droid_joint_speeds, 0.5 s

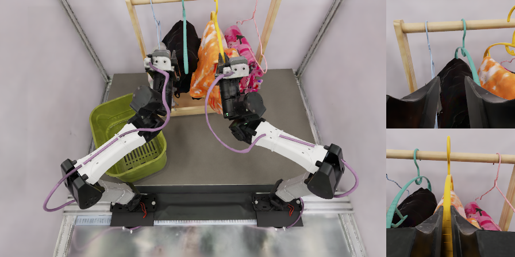R joints 52 80 72 47 38 -28, 350 -63 505, 88 11 47, 11 -99 2, 10. L joints -46 75 75 31 -38 21, 359 110 515, 92 -6 40, -6 -100 -1, 37. Camera -175 11 973, 49 3 -87, 0 -100 -4

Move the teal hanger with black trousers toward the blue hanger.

[-0.04, 0.08, 0.04, 0.02, -0.01, 0.00, 1.00, 0.00, 0.00, 0.00, 0.00, 0.00, 0.00, 0.57]
